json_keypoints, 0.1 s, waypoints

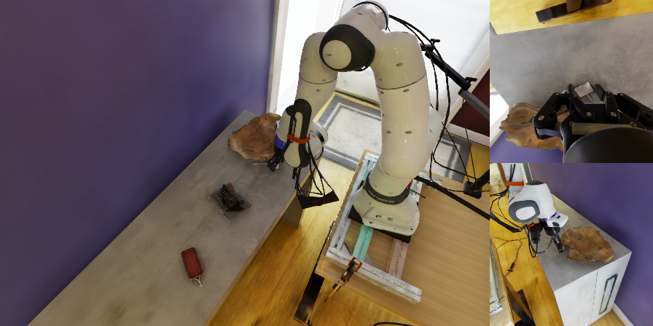R 394 -64 10, 14 -4 -99, 22 97 -1, 60. Camera 135 698 1032, 30 -54 -79, -88 -48 0
{"arm": {"points": [377.8, -59.8, 129.3, 385.4, -103.3, 10.7, 403.4, -25.2, 10.3]}}

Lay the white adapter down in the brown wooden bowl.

{"arm": {"points": [375.9, -59.3, 133.4, 389.5, -77.1, 14.7, 395.7, -49.9, 14.6]}}
